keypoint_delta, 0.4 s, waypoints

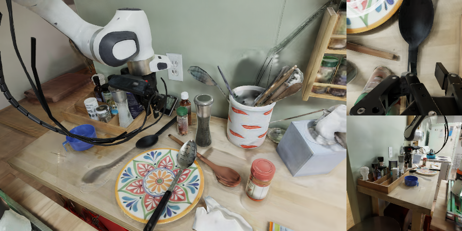R -109 420 602, 3 100 0, -82 2 57, 33. Camera 528, -4 58 81, 100 8 0

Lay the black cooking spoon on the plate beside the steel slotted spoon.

R512505499504497502512500497
